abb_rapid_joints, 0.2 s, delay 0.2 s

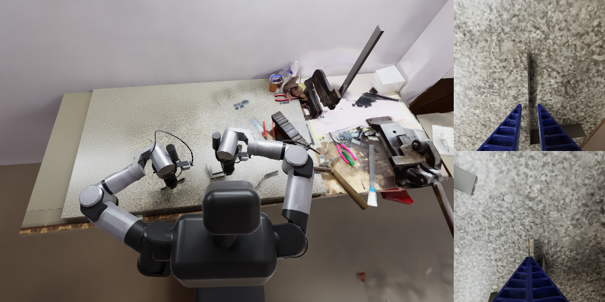R joints -101 -40 76 -91 -97 81 61, 370 -10 31, 2 1 -100, -97 -23 -2, 2. L joints -60 76 -44 -120 87 95 94, 314 253 24, 0 0 -100, -89 -45 0, 22. Camera -91 -14 1120, 47 -1 -88, -3 -100 -1
T_ROB_R: MoveAbsJ [-100.7,-39.9,76.4,-90.8,-96.7,81.2,60.8], vmax, fine, tool0;
T_ROB_R: g_MoveTo 2.4;
T_ROB_L: MoveAbsJ [-59.8,76.0,-43.7,-120.2,87.3,95.3,94.4], vmax, fine, tool0;
T_ROB_L: g_MoveTo 21.6;

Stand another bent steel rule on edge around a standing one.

T_ROB_R: MoveAbsJ [-99.9,-39.6,77.0,-90.8,-95.9,80.4,60.9], vmax, fine, tool0;
T_ROB_R: g_MoveTo 17.4;
T_ROB_L: MoveAbsJ [-61.1,76.9,-46.4,-120.2,87.5,93.8,93.9], vmax, fine, tool0;
T_ROB_L: g_MoveTo 0.0;
